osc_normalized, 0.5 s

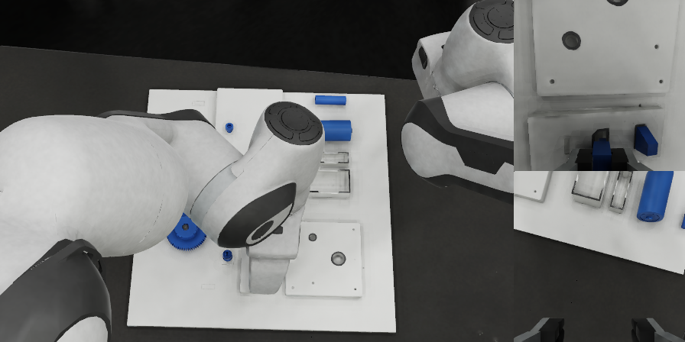R 600 -256 98, -1 0 -100, 96 28 0, 49. L 438 -2 40, -22 13 -97, -98 -5 21, 11. Camera 147 -15 1021, 38 2 -92, 5 -100 0

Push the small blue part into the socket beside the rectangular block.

[0.000, 0.000, 0.000, 0.000, 0.000, 0.000, -0.29, -0.008, -0.040, 0.000, 0.000, 0.000, 0.000, 1.00]
